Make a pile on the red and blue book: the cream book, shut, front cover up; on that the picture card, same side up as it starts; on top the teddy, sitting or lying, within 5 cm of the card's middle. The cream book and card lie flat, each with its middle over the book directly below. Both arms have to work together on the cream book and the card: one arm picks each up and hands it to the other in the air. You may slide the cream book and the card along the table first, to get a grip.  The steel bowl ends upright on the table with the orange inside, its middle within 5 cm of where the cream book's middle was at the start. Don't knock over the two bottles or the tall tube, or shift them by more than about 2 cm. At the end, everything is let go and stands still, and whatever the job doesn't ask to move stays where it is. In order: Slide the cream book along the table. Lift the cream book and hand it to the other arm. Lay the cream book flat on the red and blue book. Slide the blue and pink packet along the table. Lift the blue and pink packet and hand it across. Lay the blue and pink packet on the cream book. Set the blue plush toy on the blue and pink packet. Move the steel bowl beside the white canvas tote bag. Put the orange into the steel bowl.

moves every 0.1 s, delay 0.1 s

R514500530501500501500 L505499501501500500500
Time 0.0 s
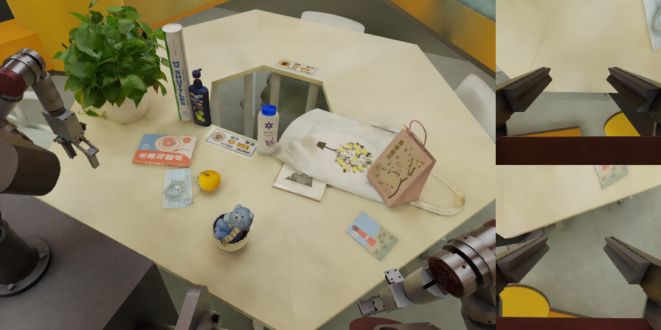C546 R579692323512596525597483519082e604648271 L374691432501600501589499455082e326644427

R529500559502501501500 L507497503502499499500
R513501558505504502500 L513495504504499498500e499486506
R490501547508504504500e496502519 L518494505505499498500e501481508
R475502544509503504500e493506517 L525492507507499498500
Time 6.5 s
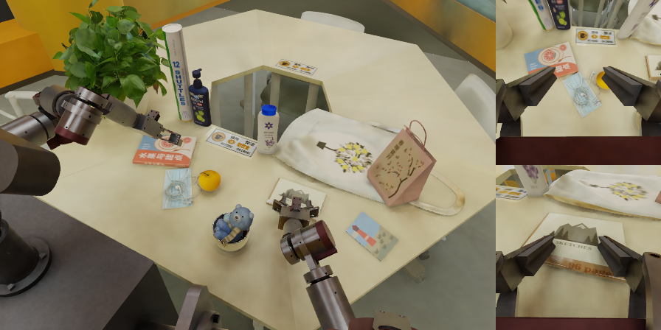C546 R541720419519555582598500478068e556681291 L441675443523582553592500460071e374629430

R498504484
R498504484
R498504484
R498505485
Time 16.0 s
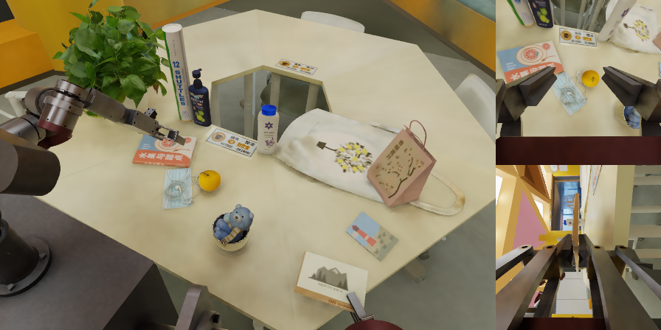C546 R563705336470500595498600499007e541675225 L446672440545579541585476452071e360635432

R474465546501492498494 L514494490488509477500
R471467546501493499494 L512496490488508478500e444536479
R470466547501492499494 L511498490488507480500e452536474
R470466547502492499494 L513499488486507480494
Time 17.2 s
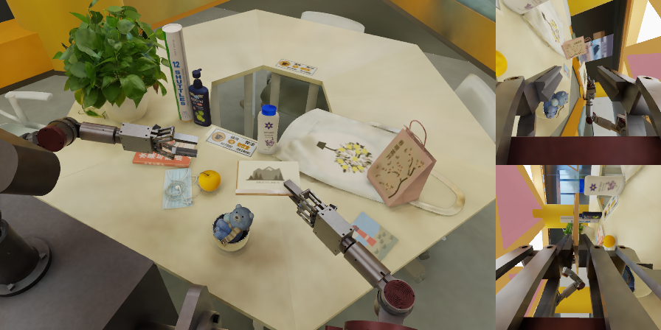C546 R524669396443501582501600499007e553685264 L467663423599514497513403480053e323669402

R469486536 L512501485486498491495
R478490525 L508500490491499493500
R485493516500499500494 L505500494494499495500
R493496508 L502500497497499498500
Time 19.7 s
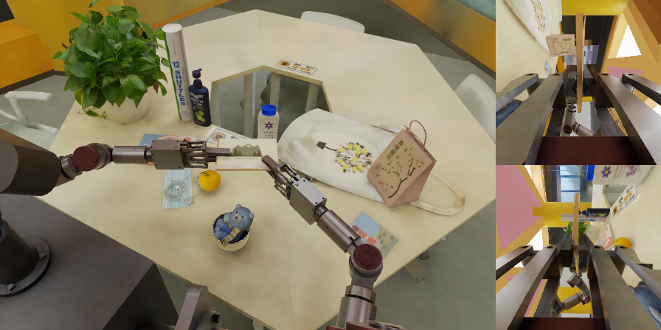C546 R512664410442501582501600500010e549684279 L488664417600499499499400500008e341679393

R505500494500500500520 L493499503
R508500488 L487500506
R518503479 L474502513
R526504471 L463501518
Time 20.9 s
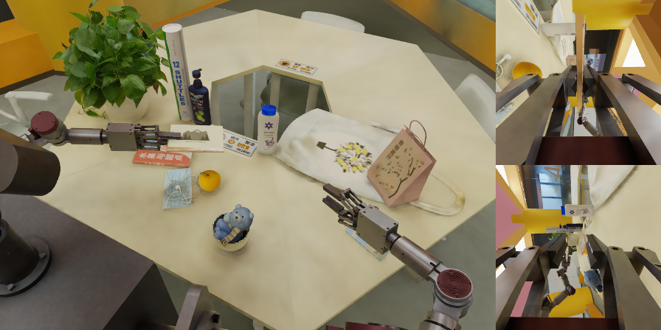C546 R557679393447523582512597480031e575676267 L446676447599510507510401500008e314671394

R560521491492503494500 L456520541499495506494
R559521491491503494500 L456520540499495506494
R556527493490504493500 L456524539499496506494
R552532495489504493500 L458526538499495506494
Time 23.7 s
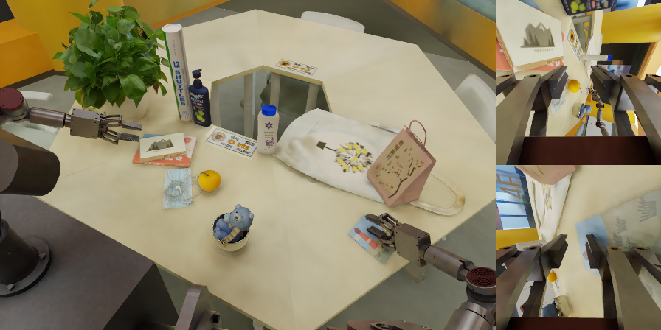C546 R594716394468556577523583449030e585669275 L412686464592536515536407506037e298657397

R508504480 L551479465500507492500
R508505480 L551478463501507491500e524522498
R508505480 L548478461501507490500e525524495
R508504479 L547478459501507490500
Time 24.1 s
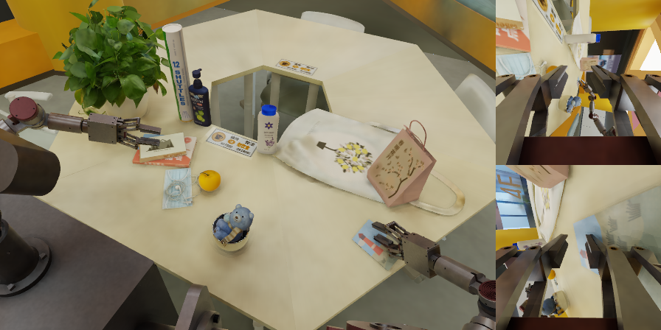C546 R598716387468556577523583449029e587668269 L433677449597525505525403502037e306664397

R509504479 L544478457500507489505
R508505480 L542479454500507488505
R507505481 L536481458499506489505
R506506483 L530484463499505491500
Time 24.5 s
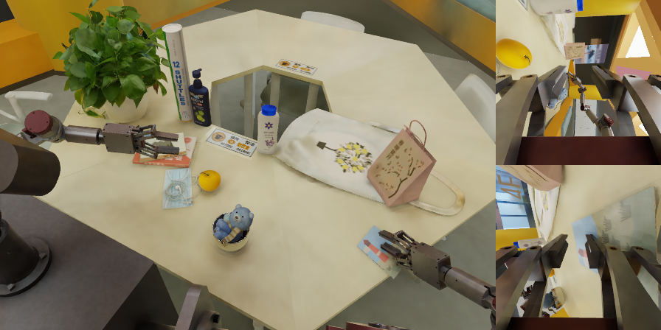C546 R601716379468556577523583449029e588667263 L451669430599509495509400499041e316672393

R503498487 L521489474499503494500
R501490490 L514492484500502496500e515510491
R502484478506505502506 L507496493e510506494
R504479467513511504505 L502498498
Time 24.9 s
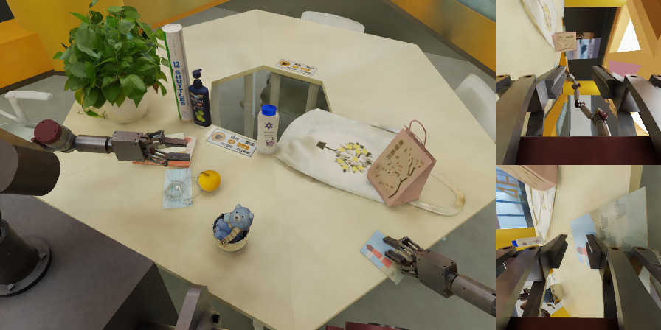C546 R602714373469555577522583449031e587667256 L460664421600501491501400500043e322677390

R504488457514515506510
R503492456516516506508
R501498466511512506507
R500501476507508506500
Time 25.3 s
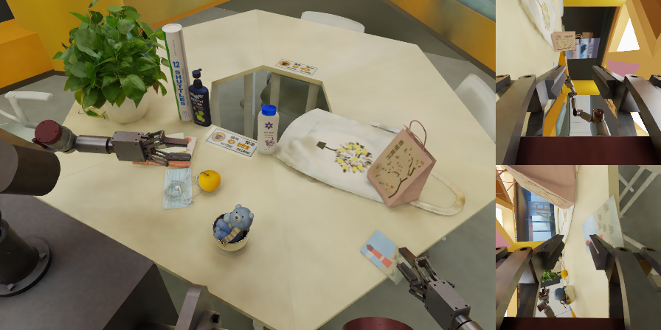C546 R604707359482535592509594466041e574671236 L460664420600500491500400500043e323677389

R500500490504504502500
R499501497
hold
hold
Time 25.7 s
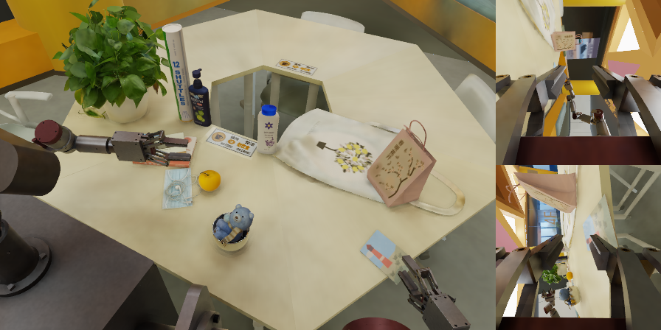C546 R604706355486529595505596471043e567672232 L460664420600500491500400500043e323677389

hold
R499502506498498499500
R498503512496496499500
R495504524493493497496
R493506534490491496500
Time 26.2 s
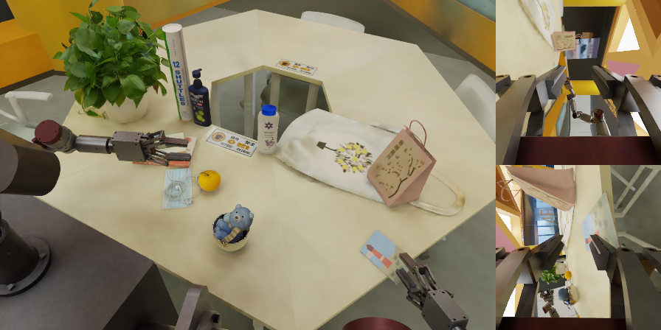C546 R603708358483534593506594467043e571671235 L460664421600500491500400500043e323677389

R492506544488489495491
R491507550486487494493
R493505544489488494493
R497502538493491495500
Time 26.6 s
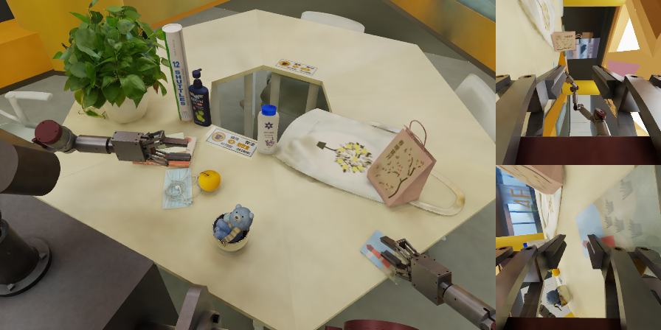C546 R598713375471552580517585451034e585669252 L460664421600500491500400500043e323677389

R498505523497496498500
R499507513
R500510501
R502508496
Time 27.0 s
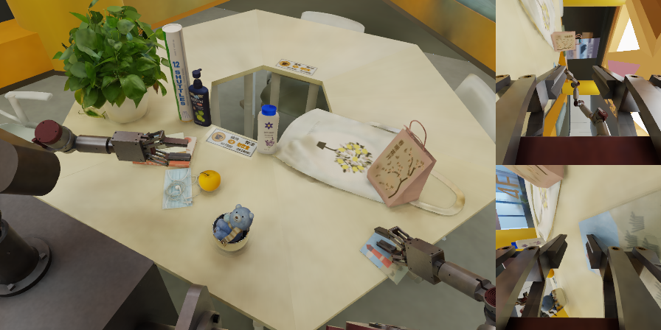C546 R598716383468557576523582448031e588668265 L460664421600500491500400500043e323677389

R503508491
R504507489
R505506486
R505506485
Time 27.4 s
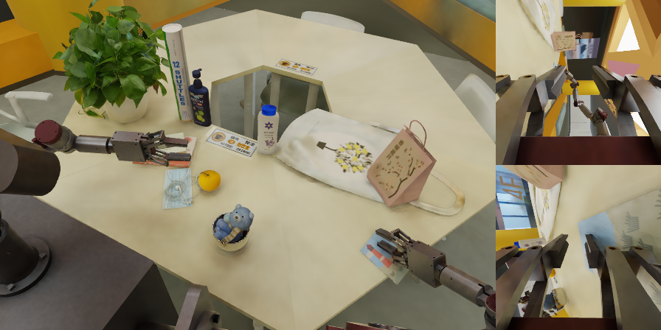C546 R599716381468555577522584450027e587668264 L460664421600500491500400500043e323677389

R504499487
R500500500500500500500
R500500500500500500500
R500501495
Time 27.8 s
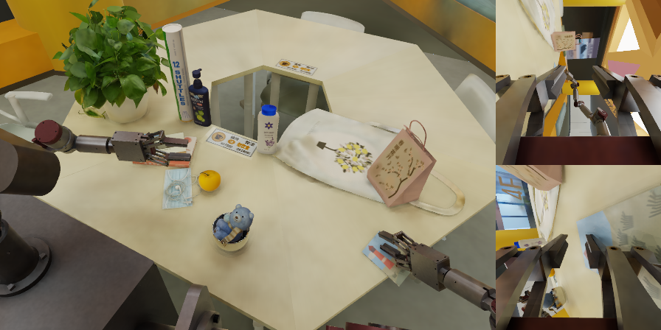C546 R599716380468555577522583449029e588668262 L460664421600500491500400500043e323677389

R501501496
hold
hold
R501503497498500499505
R502505494495499498505
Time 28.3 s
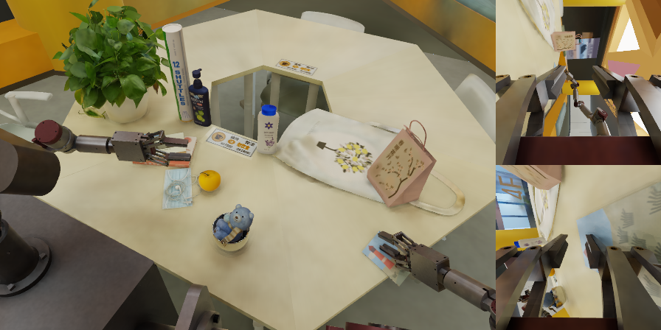C546 R599716379468556577522583449030e588667261 L460664421600500491500400500043e323677389

R504504491496499498500
R506503490497500498500
R505504489
R504503489
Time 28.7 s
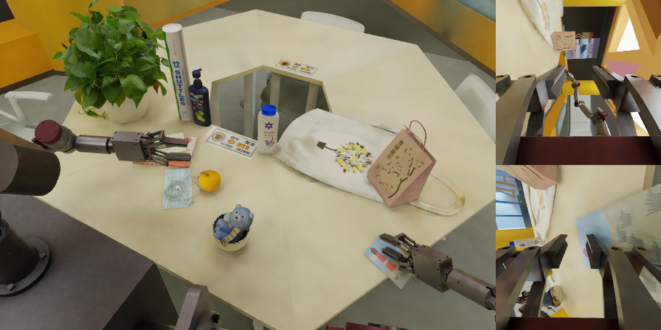C546 R601716376469559574524581446031e590666260 L460664421600500491500400500043e323677389

R502498491
R501494492
R500486487503502501500
R501480481507505502500
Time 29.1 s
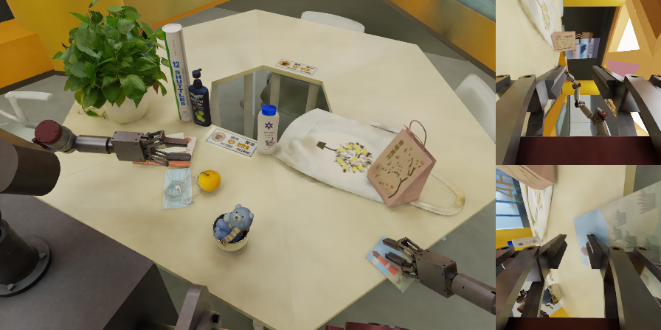C546 R601715372469560574524580445033e589665255 L460664421600500491500400500043e323677389

R503483471512510504505
R504489463516513505505
R501497462514513506508
R501498468512512507506
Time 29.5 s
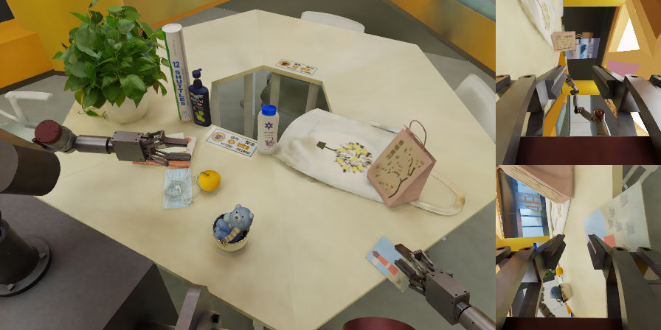C546 R603706361478542588514591460038e580667238 L460664421600500491500400500043e323677389

R500498479509508505505
R499499487505505503500
R500499494503502502500
R500500498
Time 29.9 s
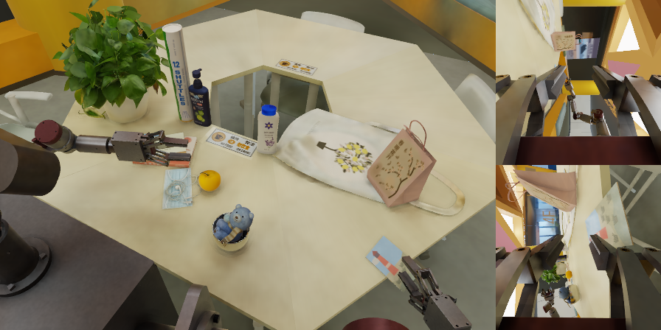C546 R603705353486530594505595470043e568671230 L460664421600500491500400500043e323677389

hold
hold
hold
R500501494503502498500
R500503487506504496500
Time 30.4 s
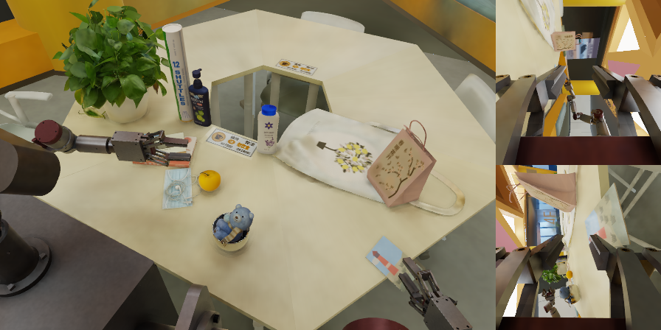C546 R604705353486529595506596472043e566671229 L460664421600500491500400500043e323677389

R498512475511509495500
R498518466516513494500
R499536475516518504500
R499550488516520513500
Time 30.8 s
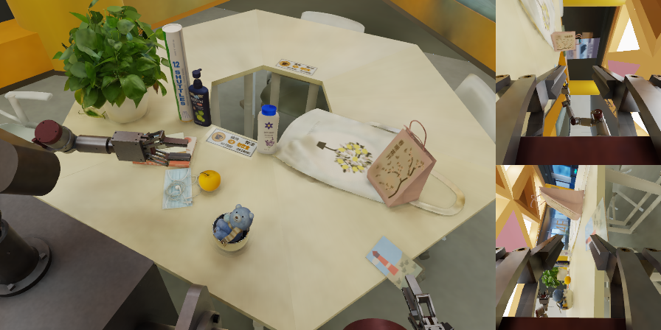C546 R604711342502512599512598488043e551677231 L460664421600500491500400500043e323677389

R500531513511512510491
R503510532504504505491
R505499530501501501489
R503499522501500500494
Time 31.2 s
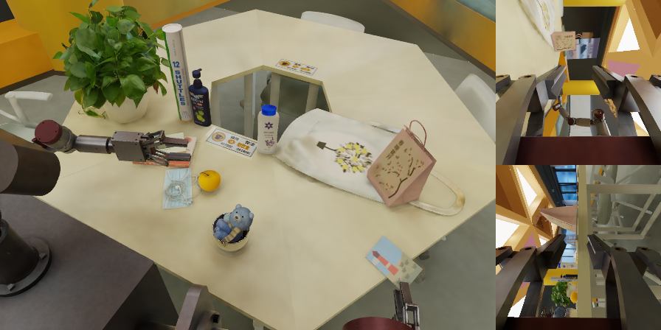C546 R605722348517501599500600499034e543683243 L460664421600500491500400500043e323677389

R501499511501500500468
R500499504500500500470
R500501500500500500483
hold
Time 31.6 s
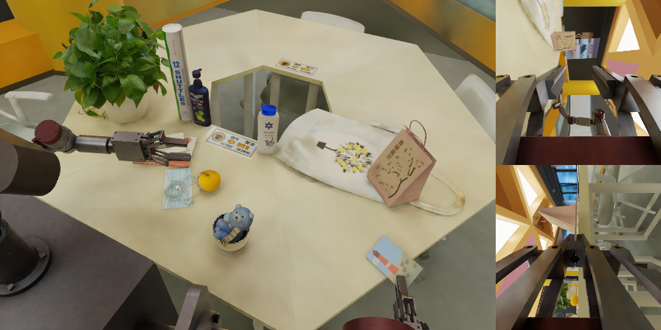C546 R606722352517500599500600500001e544683247 L460664421600500491500400500043e323677389

hold
hold
R500492500 L501500500
R500485500 L502500499
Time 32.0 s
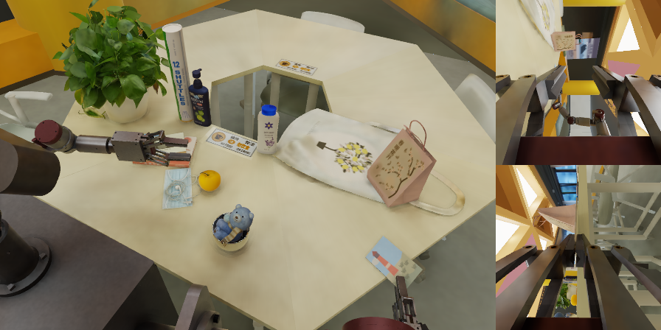C546 R606721352517500599500600500002e544683246 L460664421600500491500400500043e323677389

R500474506499495500499 L503500499
R501464513499491500499 L504500500
R493458525500484498499 L505500500
R483456535500479498499 L505500499
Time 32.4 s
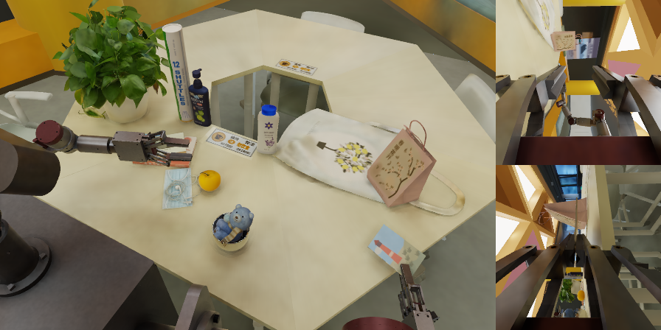C546 R605709356507500600498600500002e547682243 L461664420600500491500400499043e324677390

R469461534500481497499 L507500499500499499500
R456467530501485498499 L508500499
R449471528500486499499 L509500498499499500500
R448473528500486499499 L510500499
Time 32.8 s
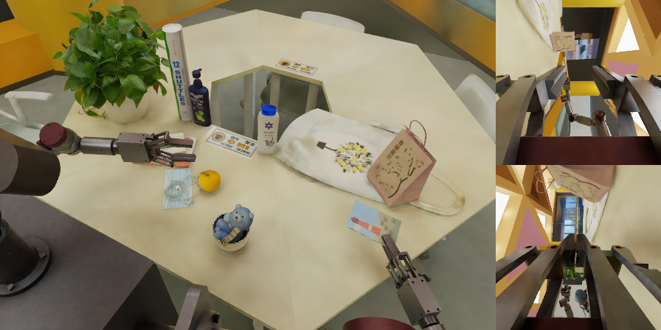C546 R590694370481500598499600499002e558681245 L464664420600500492500400500043e326678389

R449473527501487499499 L511500499501499500500
R449471527501487499499 L512499498
R449472527500487499499 L512500498500499500500
R449472528501487499499 L512499499
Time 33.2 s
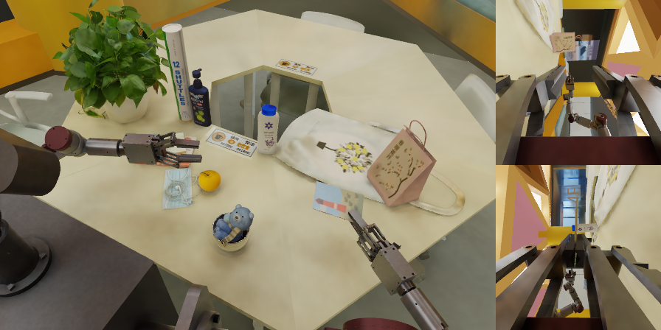C546 R567682381461501592499600499002e560682251 L468664419600500493500400500043e329679390

R448473528501489499499e500504532 L511499499500499500500
R447475528501490499499 L510499498
R444478527501491499499 L509500498501499500500
R444480527501492500499 L508500499
